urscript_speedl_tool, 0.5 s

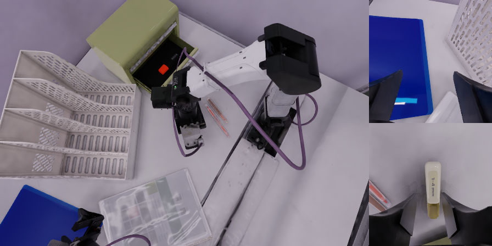R 6 709 205, 9 97 -24, -97 3 -24, 41. L -336 641 -142, -84 19 50, 49 -12 87, 87. Camera 736, -1 97 25, 100 1 0

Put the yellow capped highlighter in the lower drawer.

speedl(in_tool([-0.002, -0.001, 0.022, 0.01, 0.00, -0.01]), a=5) # right
rq_move(133) # right
speedl(in_tool([0.000, 0.000, 0.000, 0.00, 0.00, 0.00]), a=5) # left
rq_move(0) # left
